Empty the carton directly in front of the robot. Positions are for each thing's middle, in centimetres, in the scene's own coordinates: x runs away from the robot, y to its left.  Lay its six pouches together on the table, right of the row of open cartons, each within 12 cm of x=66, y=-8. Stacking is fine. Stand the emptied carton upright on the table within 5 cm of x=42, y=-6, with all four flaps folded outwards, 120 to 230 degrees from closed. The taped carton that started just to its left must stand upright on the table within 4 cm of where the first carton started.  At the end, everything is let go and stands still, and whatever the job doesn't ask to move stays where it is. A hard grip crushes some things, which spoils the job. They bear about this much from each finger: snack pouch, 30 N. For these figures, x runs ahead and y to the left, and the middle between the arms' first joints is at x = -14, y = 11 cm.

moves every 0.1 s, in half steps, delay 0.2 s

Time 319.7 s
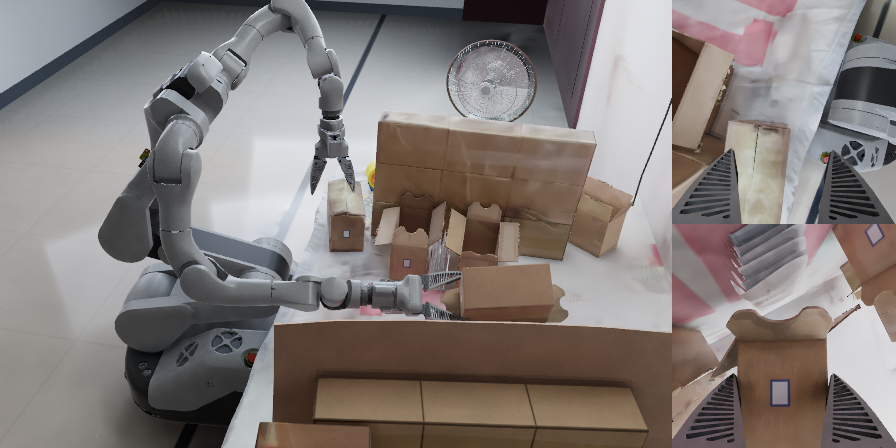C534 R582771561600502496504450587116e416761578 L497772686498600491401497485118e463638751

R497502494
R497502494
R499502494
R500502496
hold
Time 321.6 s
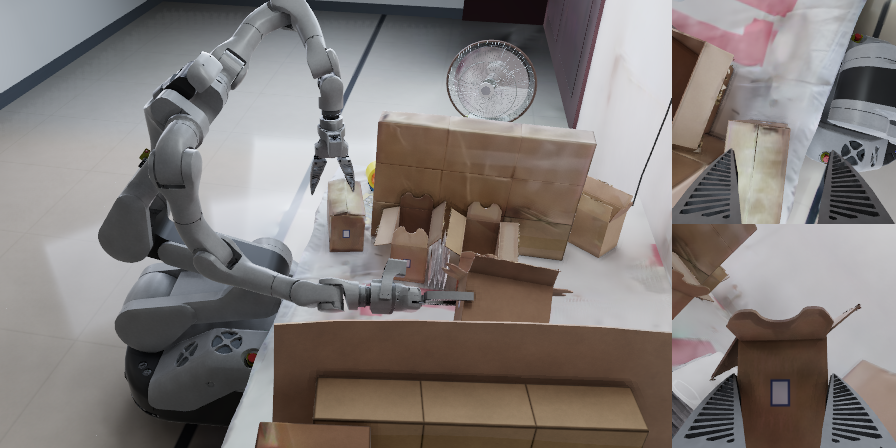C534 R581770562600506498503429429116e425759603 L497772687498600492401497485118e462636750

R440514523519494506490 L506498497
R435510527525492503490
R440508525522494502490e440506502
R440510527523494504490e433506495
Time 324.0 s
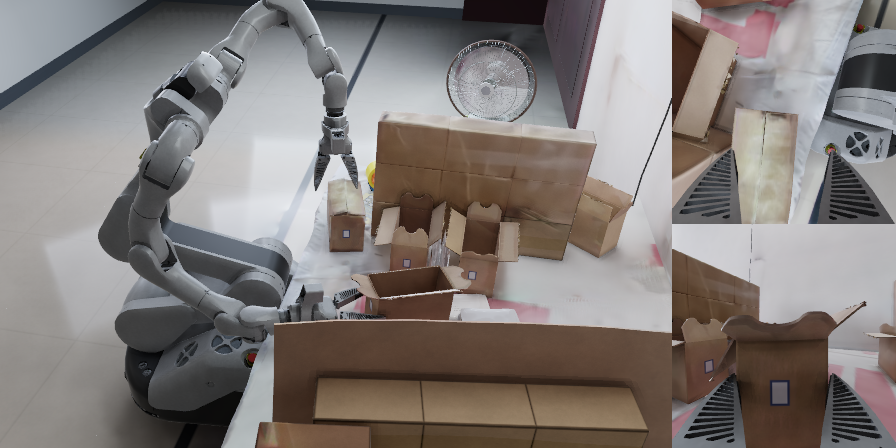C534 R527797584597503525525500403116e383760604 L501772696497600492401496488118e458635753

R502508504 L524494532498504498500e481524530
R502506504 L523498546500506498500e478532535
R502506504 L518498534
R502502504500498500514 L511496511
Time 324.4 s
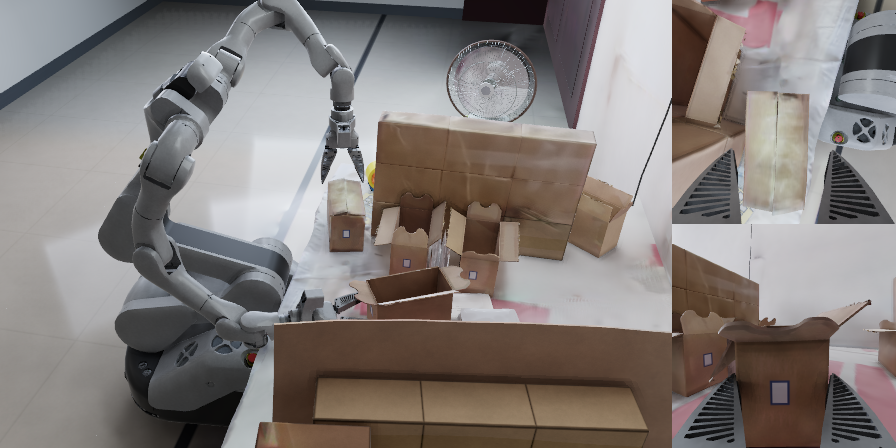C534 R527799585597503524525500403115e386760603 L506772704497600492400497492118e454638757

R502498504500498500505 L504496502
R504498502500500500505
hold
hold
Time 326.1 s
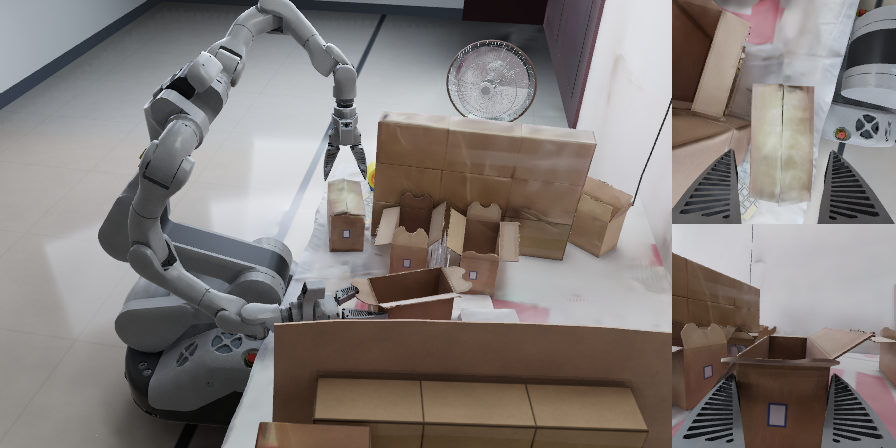C534 R528791585597502525525500403119e382759604 L508772707498600491400497493118e452642761

R496496500 Le499514508
L496502500
hold
hold
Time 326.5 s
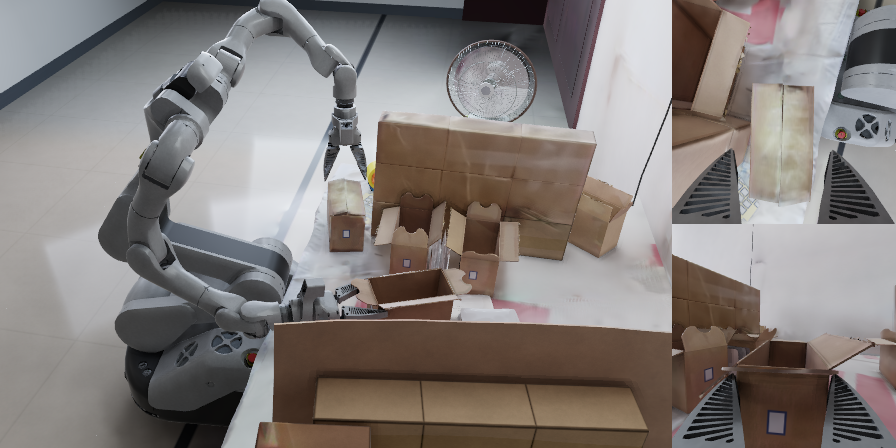C534 R528790585597503525525499403119e381759604 L508772707498600491400497493118e452644762

hold
hold
hold
hold
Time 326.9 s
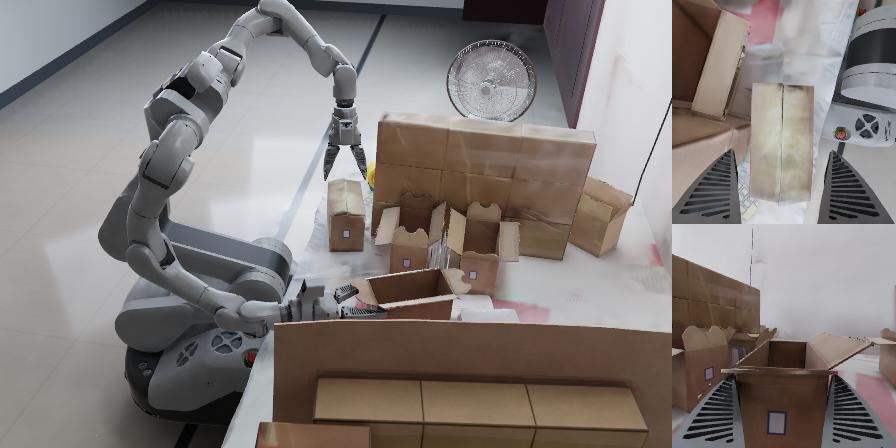C534 R528790585597503525525500403119e381759604 L508772707498600491400497493118e452644762

hold
R490514499 L501528490494502501500
R477528496 L502554480488504499500
R451520491 L499562486490502501500
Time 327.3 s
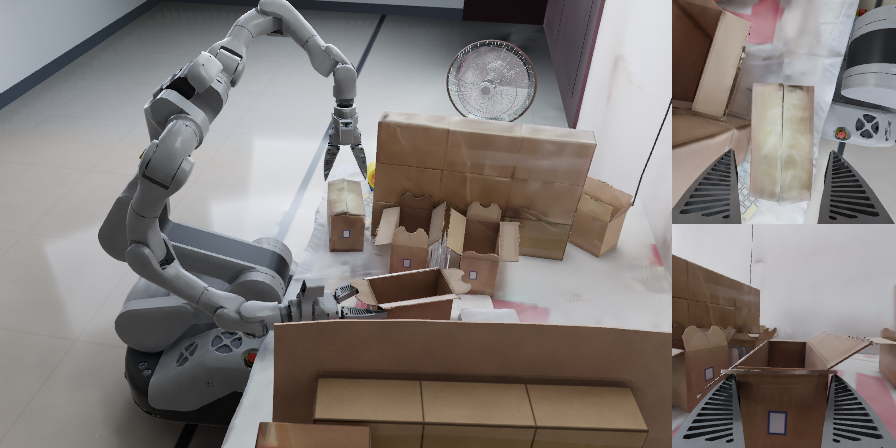C534 R527791585597503525525500403119e380759604 L508773706498600490400497494118e453646762

R432506487498502504500 L499556494
R438502489 L500544500
R438504483499502506500 L500536500
R433502477499500506500 L502534500
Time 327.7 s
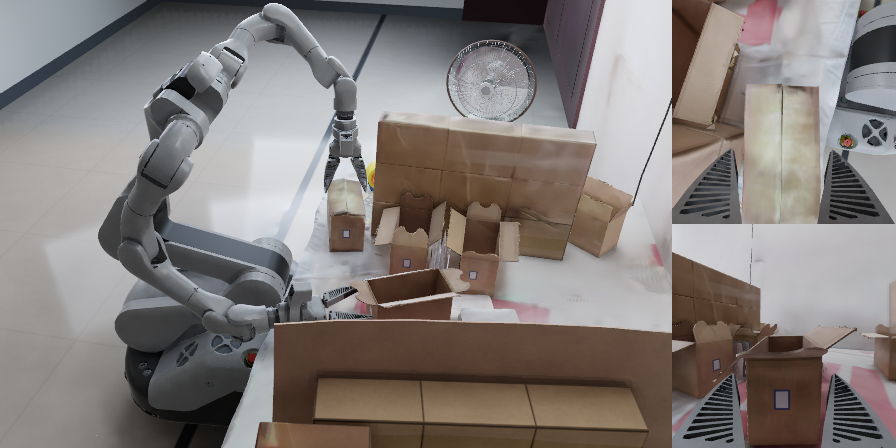C534 R518793583597504524524500403119e375757604 L508783705497599486400497494118e455650763

R442504480499500506500 L502530500
R456504465497500508500 L502522500
R464500444497500508500 L502518500
R465500437497500508500 L504518498
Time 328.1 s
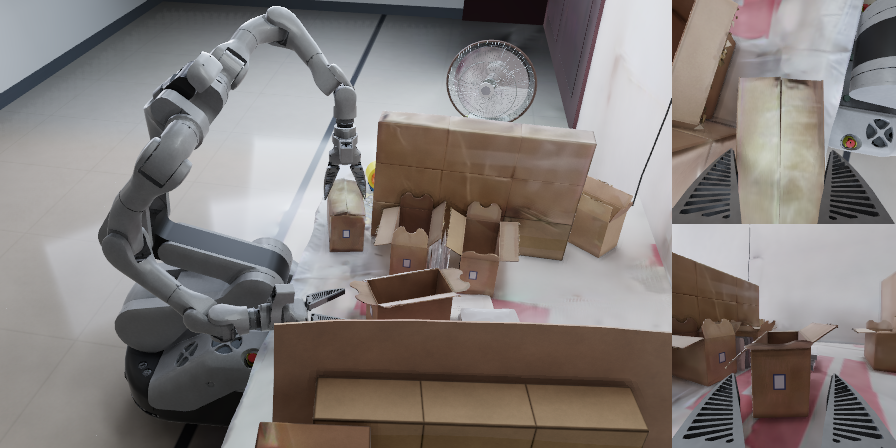C534 R507793578597508523523501403119e366753604 L507789705497599486400496495118e458653763

R478502466497500506500 L504512498
R484502463497500506500 L502508500
R480500442497500508500 L502506498
R477498432497500510500e481492452 L504508498
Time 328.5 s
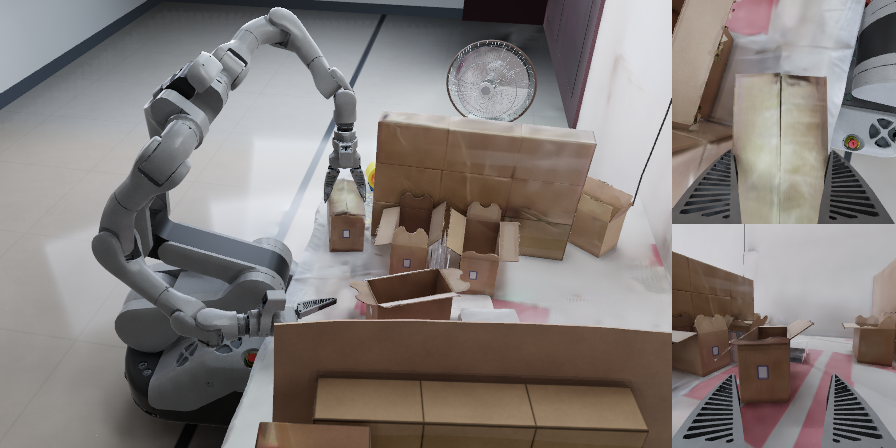C534 R502793568597513522522500402119e362751599 L507792705497599486400496495118e459654762

R484500462499498506500 L504506498
R484492462499498506500 L502502498500500500495
R480484446497500510500 L502500498500500500495
R477478440495498511500 L502500498500500500492
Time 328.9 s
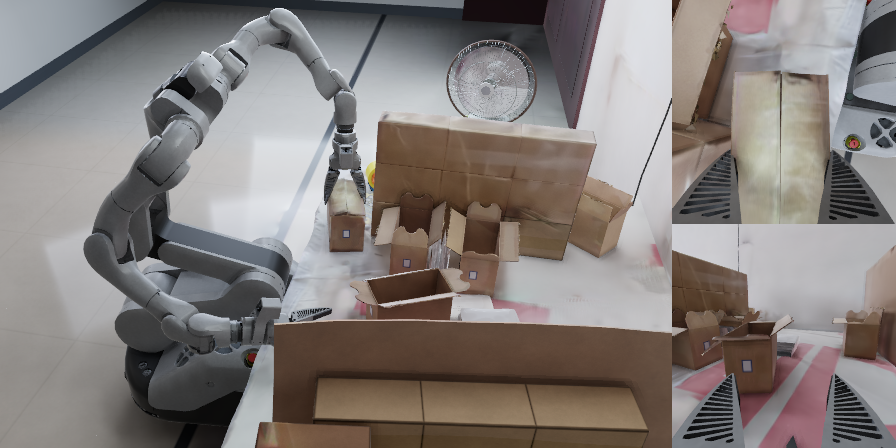C534 R498792557596518521522501402119e359750592 L508794705497599486400497495117e460654762

R481460458497496510500 L502498500500498500492
R489444473497496510500 L500498500500498500492
R490436483497496510500 L502496500500500498492
R492440485497496510500 L502492500500500498495
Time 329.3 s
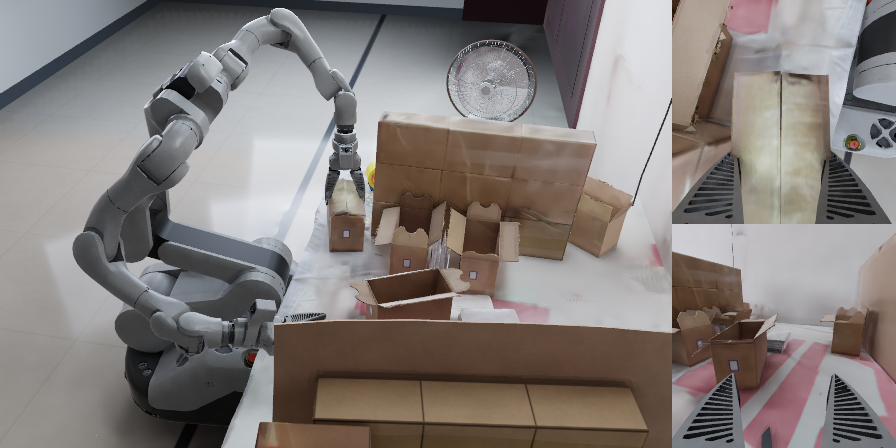C534 R495784547594525522522501402119e355747585 L508794705497599487400496495110e460654762

R493448491497496508500 L502490500500500500495
R495458494497498506500 L502490500500500500506
R495466494 L502490500
R498472496498498504500 L502492500
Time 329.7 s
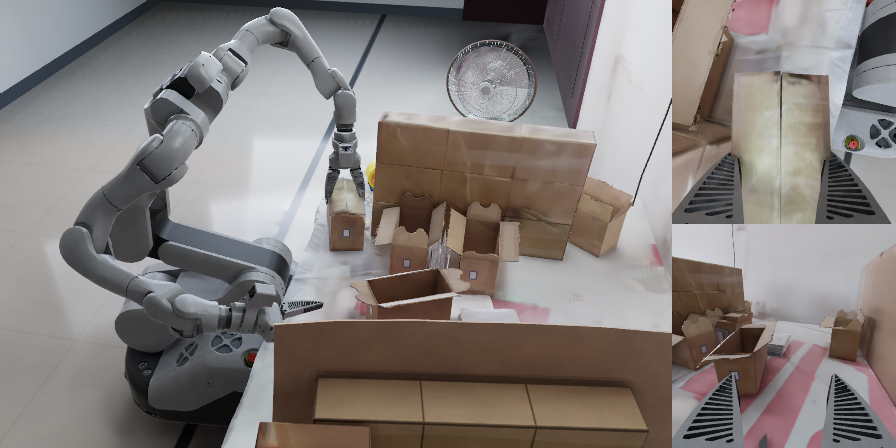C534 R493772544592531523524501403119e351742578 L508792704497599486400497495109e459654762

R498480496 L498494500
R500490498 L496490500
R500496498 L498486500
L500486500
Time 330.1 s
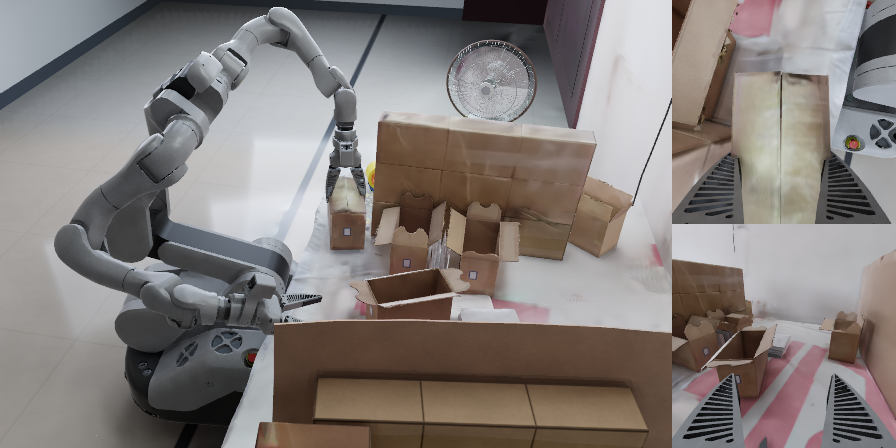C534 R493767543591533523525501403119e350740576 L508791704498599486400497494109e459653762

L500488502
L500490502
L500488500
L500488500
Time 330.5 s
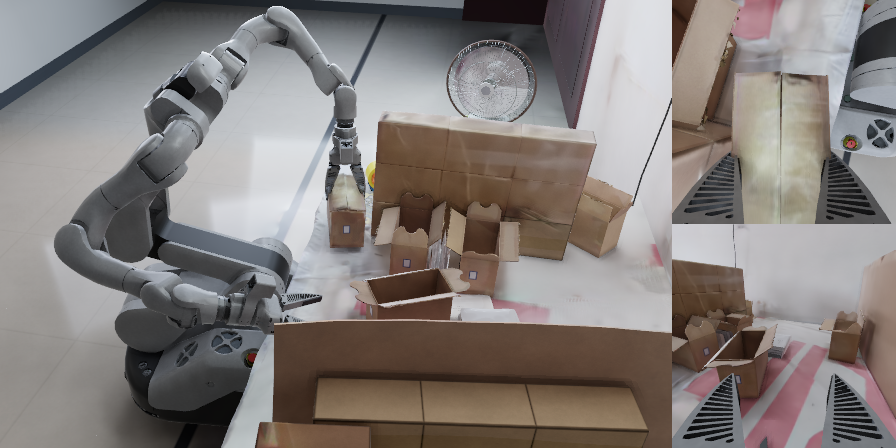C534 R493767543591533524525501403119e349740575 L508789704498599486400497494109e457652763

L500492500
hold
hold
hold
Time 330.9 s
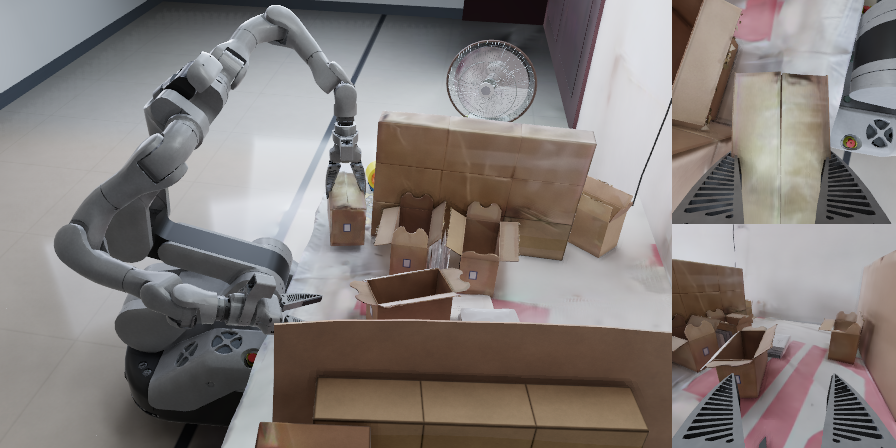C534 R493767543591533523525500403119e349740576 L508787704498599486400497494109e457652763

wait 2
R503518524502500498500
R505536548501500494500
R506542554501502490500
R503524528501502494500
R505522528501502494500
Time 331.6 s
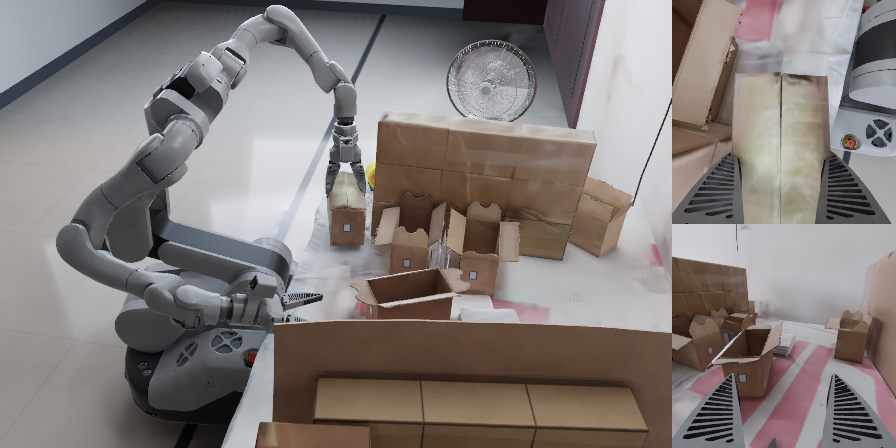C534 R494773551592530524525501403119e349741581 L508787704498599486400497494109e457652763

R511534545499502492500
R510540553501502490500
R507520529501502494500
R507520527499502494500
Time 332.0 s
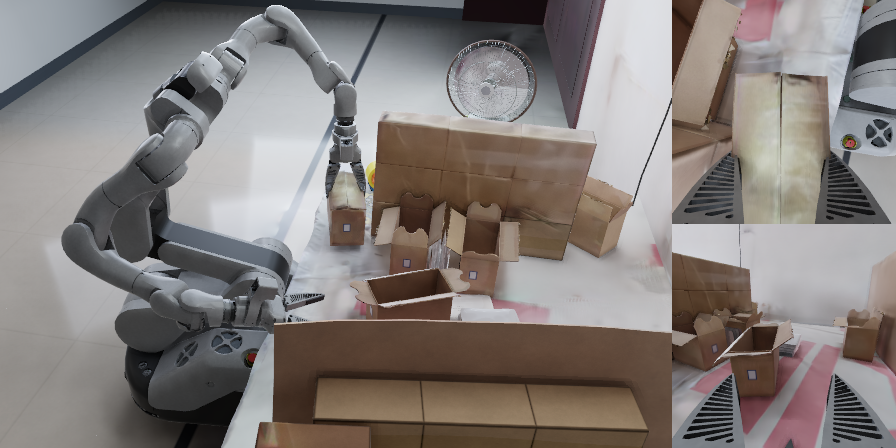C534 R495780560594526524524501403119e350743589 L508787704498599486400497494109e457652763

R509532547499502492500
R510536551501502492500
R507522531501502494500
R507516523499500494500
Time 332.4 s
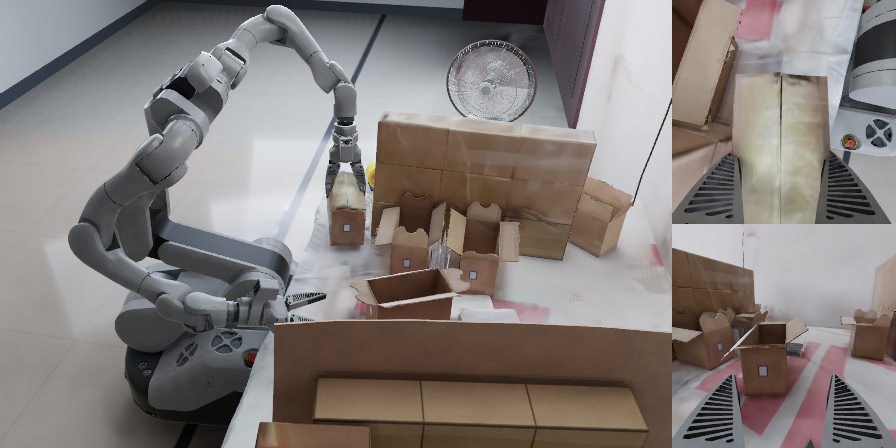C534 R495786567595523523524501403119e351744595 L508787704498599486400497494109e457652763

R507518527499500494500
R509516527501500494500
R506512521
R506510519500500496500
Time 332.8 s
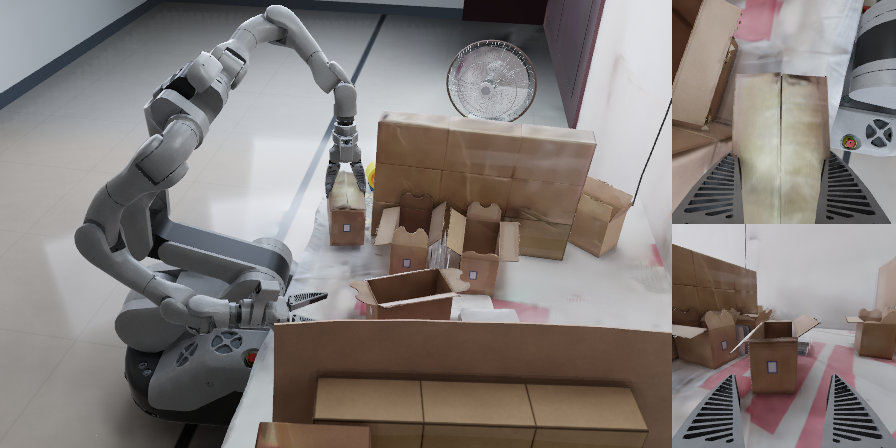C534 R496791573595520523523501403119e353745599 L508787704498599486400497494109e457652763

R506508515
R505504513
R505504512500502496500
R505504512
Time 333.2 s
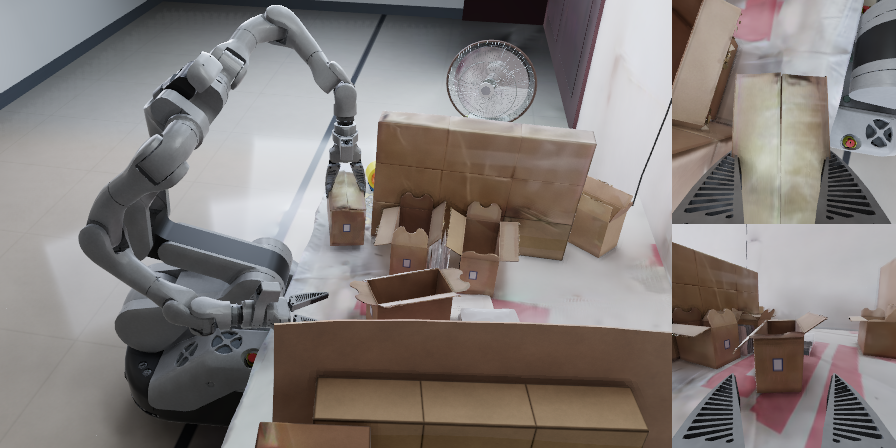C534 R496793576596518523523501403119e354746601 L508787704498599486400497494109e457652763

R505504512
R505502513
R503500510
R503498506
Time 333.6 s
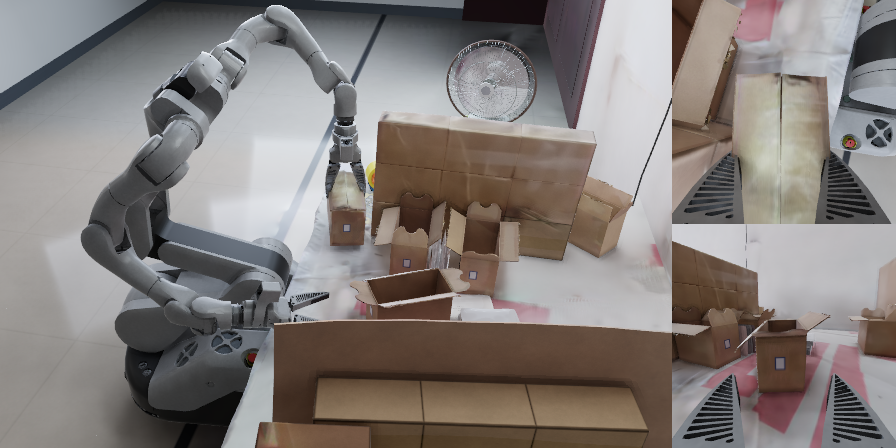C534 R497795578596517522522501402119e355746603 L508787704498599486400497494109e457652763

R502498504
R502498504
R504498504
R502498504
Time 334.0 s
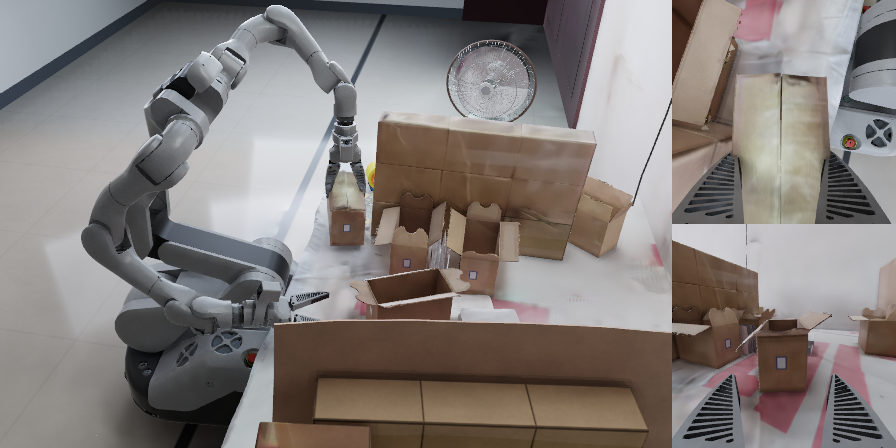C534 R497795578596517522522501402119e355746603 L508787704498599486400497494109e457652763

hold
hold
hold
hold
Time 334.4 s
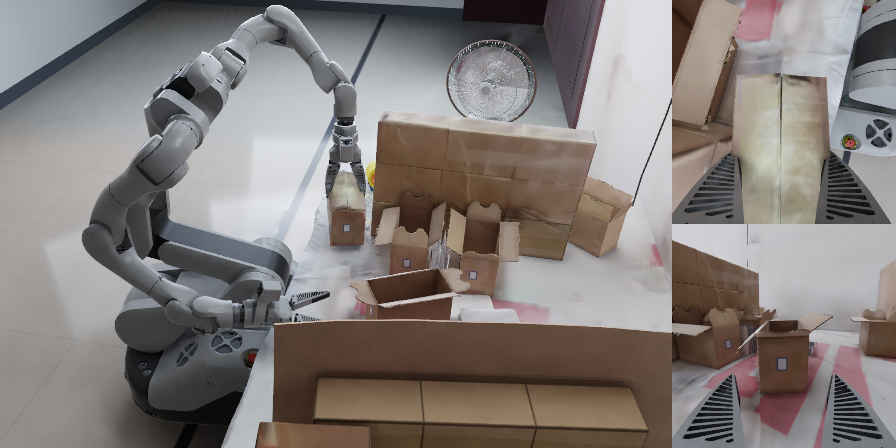C534 R497795579596517522522501402119e356747603 L508787704498599486400497494109e457652763

R529508505501500492500
R558516512502500486500
R551510509503500488500
R553506508503500488500
R564510513502500486500
R552506513503500488500
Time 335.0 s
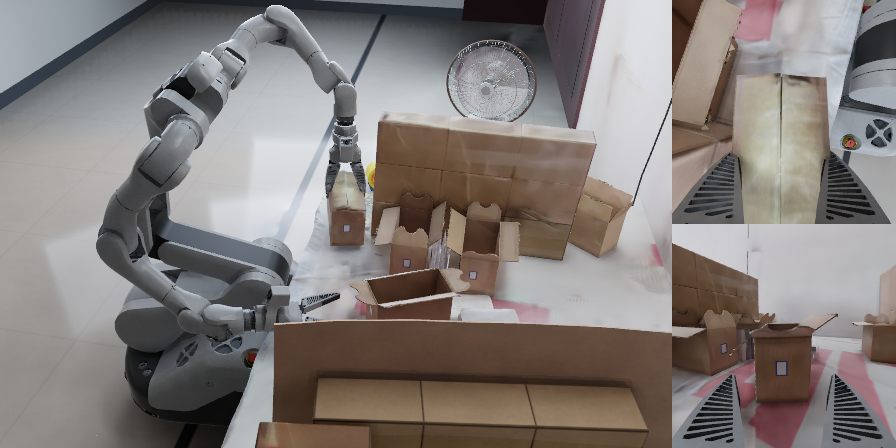C534 R505798580597509522522500402119e365752603 L508787704498599486400497494109e457652763

R551500511501500494500
R554500512
R553502508
R531504505
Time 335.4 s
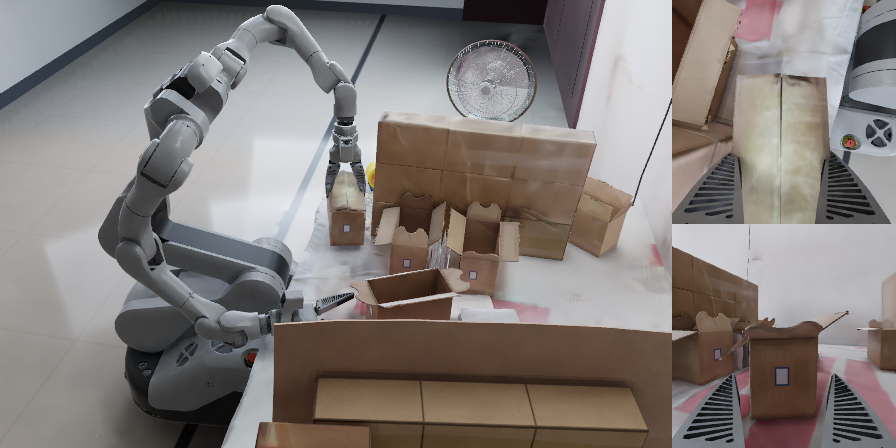C534 R516799583598503522522500402119e375757603 L508787704498599486400497494109e457652763

R525502503
R526504503
R526504503
R521504504
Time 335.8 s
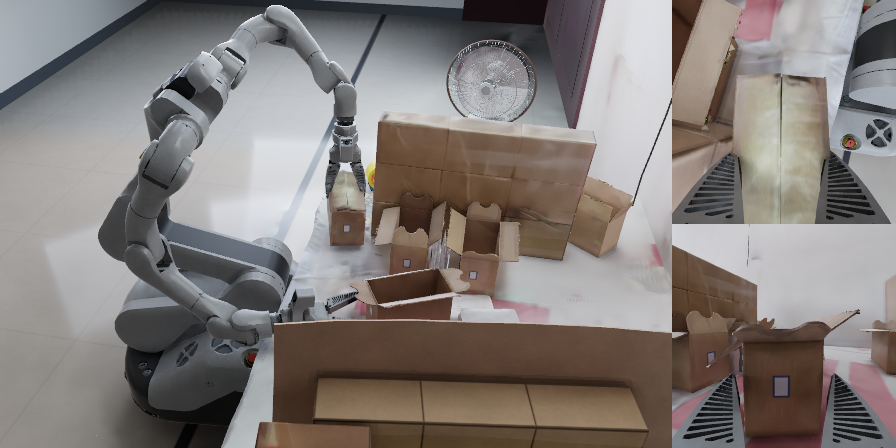C534 R523799584598503522522500402119e380759603 L508787704498599486400497494109e457652763

R517504504
R514506502
R512506503
R512504503
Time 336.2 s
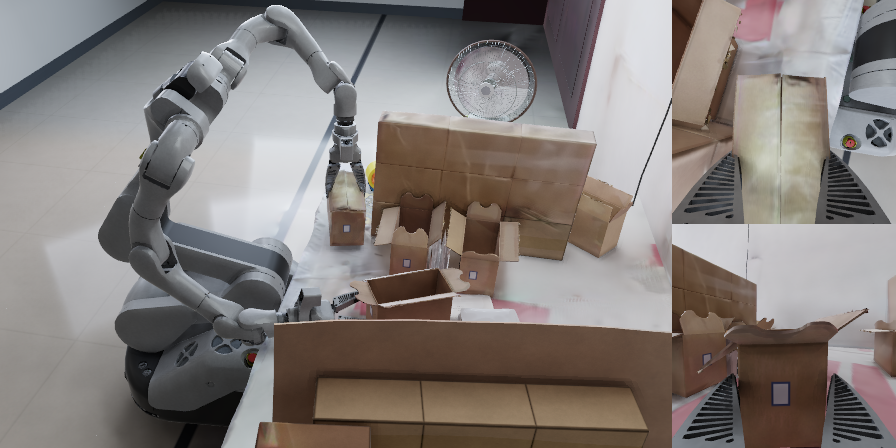C534 R527799585598503522522500402119e383760603 L508787704498599486400497494109e457652763

R510504501
R508504501
R508506501
R506506501500500500460
